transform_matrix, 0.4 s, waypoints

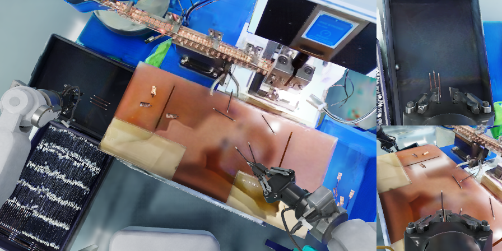R 456 -246 60, 57 52 -64, 68 -73 1, 3. L 682 298 -114, 45 -5 -89, 79 -45 43, 21. Camera 348 -90 771, 27 1 -96, 5 -100 0
right matrix: 0.460 0.684 0.566 0.456 0.440 -0.730 0.523 -0.246 0.771 0.008 -0.637 0.060; gripper: 0.003
left matrix: 0.419 0.787 0.452 0.682 0.894 -0.446 -0.053 0.298 0.160 0.426 -0.890 -0.114; gripper: 0.021

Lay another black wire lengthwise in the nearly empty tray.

right matrix: 0.404 0.615 0.677 0.498 0.318 -0.788 0.527 -0.106 0.858 0.002 -0.514 0.073; gripper: 0.000
left matrix: 0.583 0.492 0.646 0.657 0.771 -0.586 -0.250 0.277 0.255 0.644 -0.721 0.053; gripper: 0.022
